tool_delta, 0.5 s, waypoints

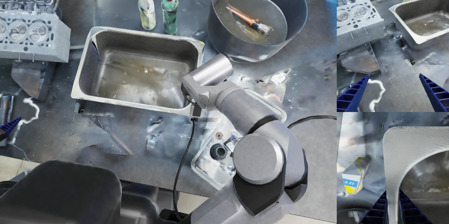R 96 756 270, 3 99 14, -99 0 15, 22. L -568 657 170, 43 57 70, 85 2 -53, 103. Camera 874, -2 97 24, 100 2 0

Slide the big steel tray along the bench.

R492500501499499498478
